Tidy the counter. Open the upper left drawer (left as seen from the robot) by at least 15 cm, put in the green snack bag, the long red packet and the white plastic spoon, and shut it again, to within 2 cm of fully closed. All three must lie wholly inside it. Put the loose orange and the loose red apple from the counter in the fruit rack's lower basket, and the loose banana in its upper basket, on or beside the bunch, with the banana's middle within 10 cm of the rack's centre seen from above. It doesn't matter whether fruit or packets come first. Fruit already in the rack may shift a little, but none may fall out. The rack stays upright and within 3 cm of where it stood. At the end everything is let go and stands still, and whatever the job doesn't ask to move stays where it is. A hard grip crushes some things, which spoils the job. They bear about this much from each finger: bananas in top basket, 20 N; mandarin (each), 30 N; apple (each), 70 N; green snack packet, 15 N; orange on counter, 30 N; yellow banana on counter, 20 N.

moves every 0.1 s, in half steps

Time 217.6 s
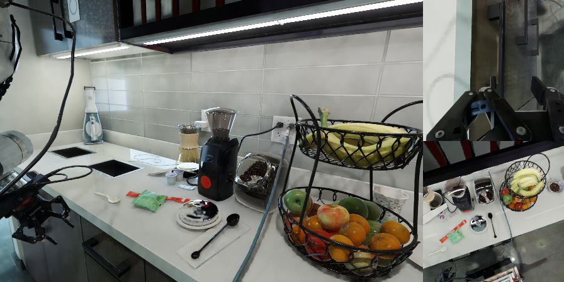C513 R393608388558580517453549427052e385445352

R536582528
R542588530
R535574524
R533572523
R535572524
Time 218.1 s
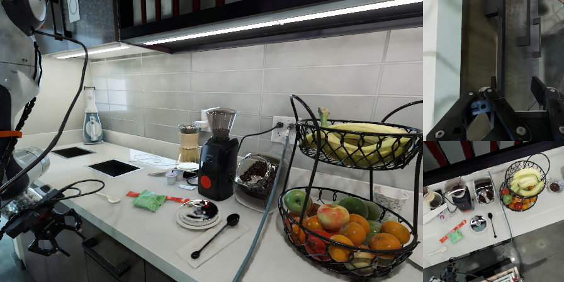C513 R399620390558580516453549427052e385454364

R536570525
R539572525
R540572523
R539572525
R525558517
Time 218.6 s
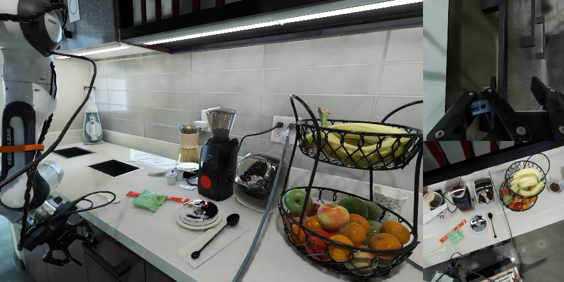C513 R406631393558580516453549427052e387463373

R510546507
R497530498
R490516493506498502500
R485512483503498502500
R480512474502496504500
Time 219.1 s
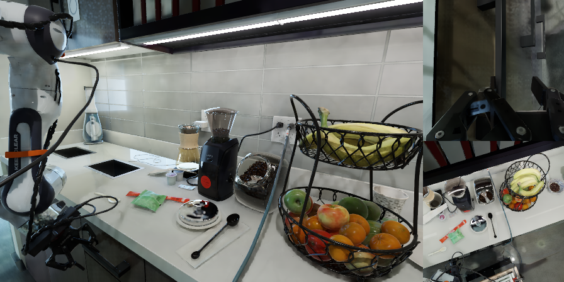C513 R406634393558580516452550428052e387467375

R469512458497496508500
R460510444493496510500
R451510429487498513500
R442510418482498517500
R440508411479500517500
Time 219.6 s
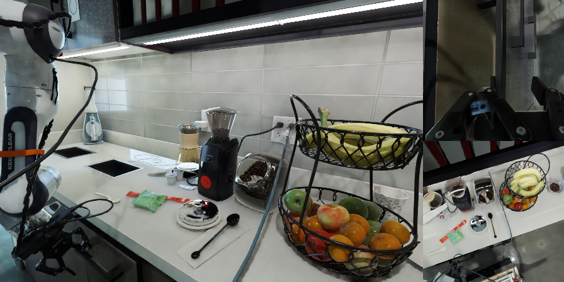C513 R402634387555582513451545425052e386466375

R438506410477500517500
R447506419481500515500
R455504430482498514500
R469502446487498510500
R479500459491500508500
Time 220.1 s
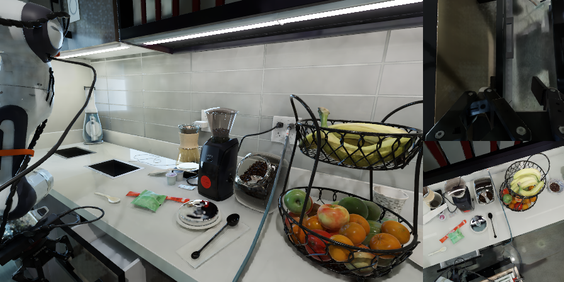C513 R394635376549587505449534421052e386465374

R488498470494500505500
R491496478
R495496481
R495496481
R489482484
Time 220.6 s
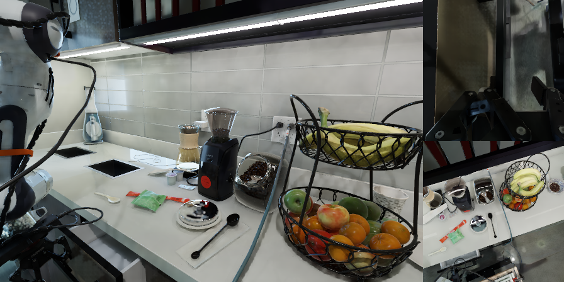C513 R394635375548587504449532421052e386465374

R484468485
R480450490
R481432495
R488412503502498504500
R497396508502496504500
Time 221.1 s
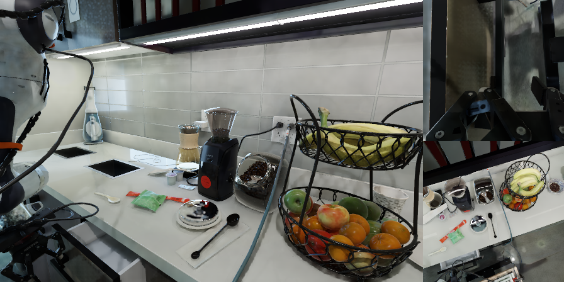C513 R389629374546589501447529420052e386459369

R506388512504496505500
R512382514505496504500
R515392517505498504500
R517404521502498504500
R519426527501496506500
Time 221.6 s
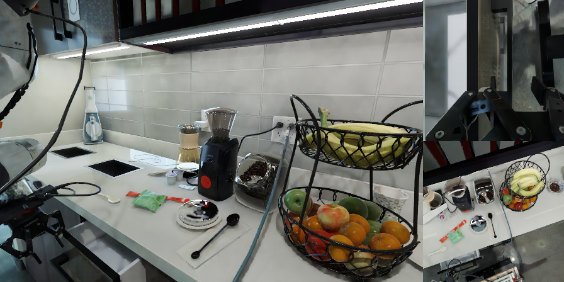C513 R389614378542591500446525420052e390446355

R523444535500496507500
R525462540500496507500
R524476538498498506500
R520484536498498506500
R518488536
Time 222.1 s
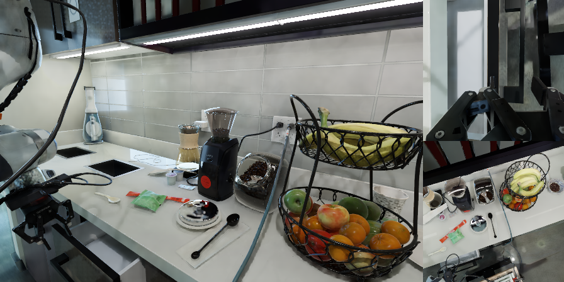C513 R392609383537593499446521418052e394442349

R516490535499498504500
R516490532
R517492531500500503500
R515492529500500503500
R515494529
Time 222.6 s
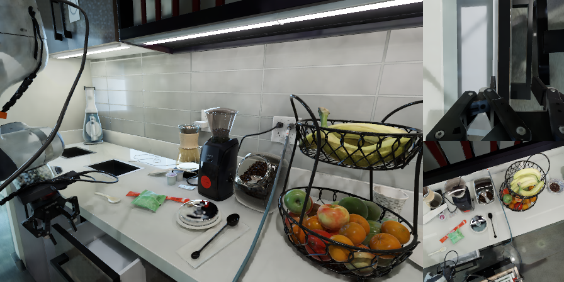C513 R393608387534594498446518418052e395442349

R515494524
R512496517
R510496513
R510496510
R510498510
R510498510
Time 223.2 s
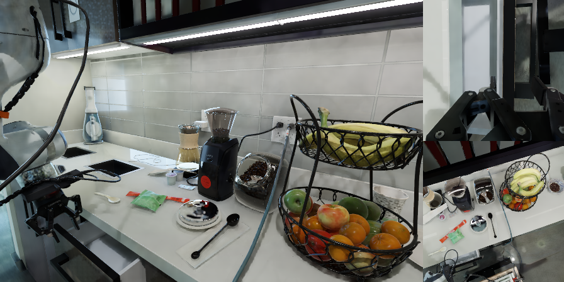C513 R394608389534594498446517418052e396442349

R508498509
R502498507
R499498504
hold
hold
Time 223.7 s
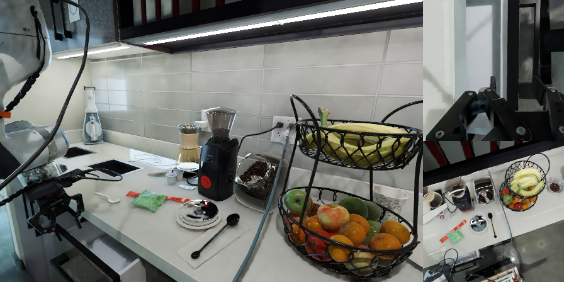C513 R394608390534594498446518418052e396442349

hold
hold
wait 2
R498498493499500502500
R492498484496500502500
R499518484
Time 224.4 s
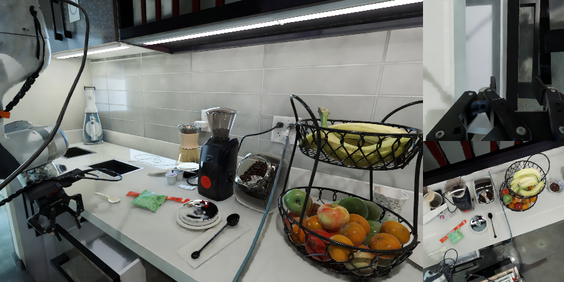C513 R394608390534594498446518418052e396442349

R505538484
R513558483
R517572488
R510562493
R503546500
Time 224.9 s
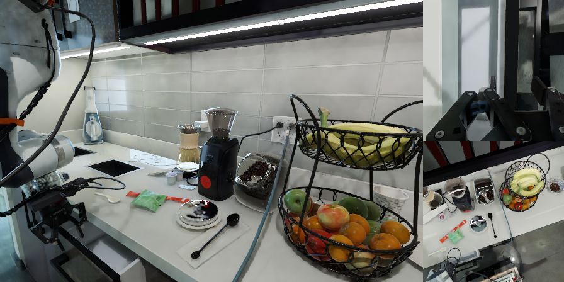C513 R398614387534594496446516417052e397446356

R490532497
R483522492
R479514484
R479510479499500504500
R476508469497500508500
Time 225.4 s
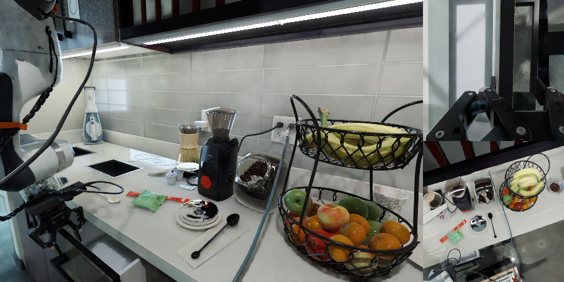C513 R396617386534594496447516417052e396448358

R473506459494500508500
R466504446490502510500
R457502431487502513500
R451498422483500515485
R450496421481500518485
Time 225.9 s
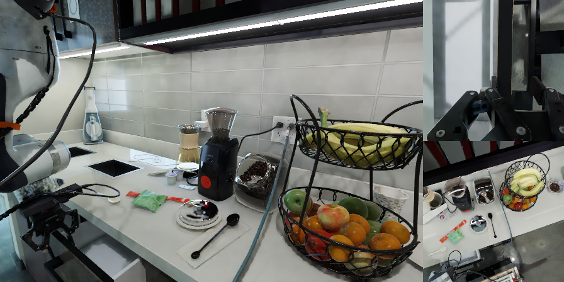C513 R392617382531595492446511417045e396448358

R449494415481500518488
R447496411483500519500
R450496411484500518500
R450494411484502518500
R459492423486502515500
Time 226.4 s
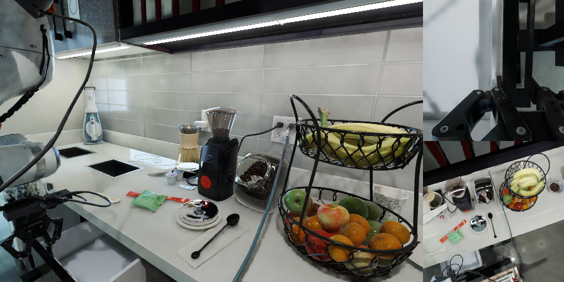C513 R384617371522596484446498416038e397447357

R466492433487502513500
R476492449491500508500
R483494459492500507500
R489494469496500505500
R491494473
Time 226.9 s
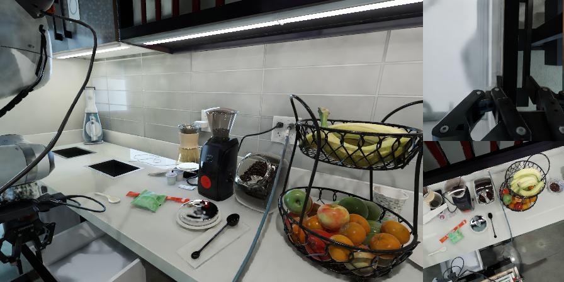C513 R382617367519596480446494416038e397446356

R492494474
R492494474
R492472484
R492452497
R501432511
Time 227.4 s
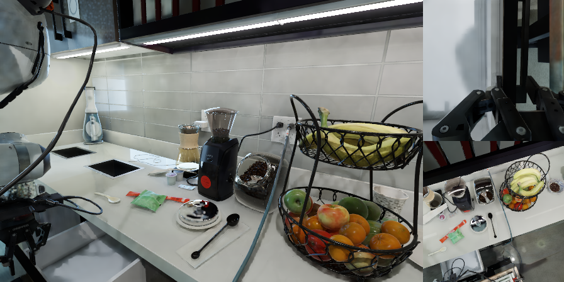C513 R379614364515596477445489417038e398444353

R512418524
R528402529503496492515
R542390535505496491515
R550380536505496491513
R554374539506496489500
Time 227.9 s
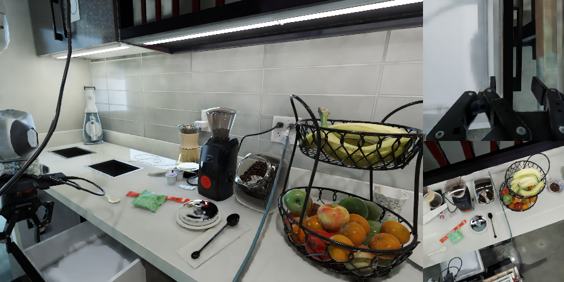C513 R381599368513596476444487418053e392435331

R549372538507494490500
R542370537506494492500
R524402528505496494500
R511434521505496496500e473504414
R500464513e484504455
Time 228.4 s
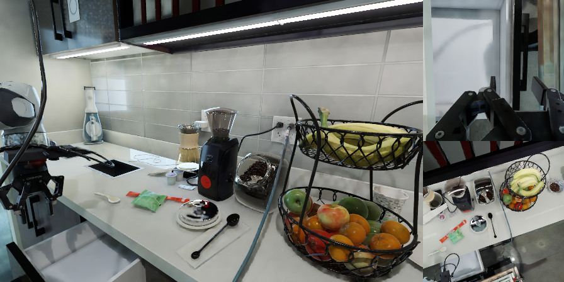C513 R388583372518596480445492417053e383432306

R495480506
R494486505
R491486508
R491486508
R490488510
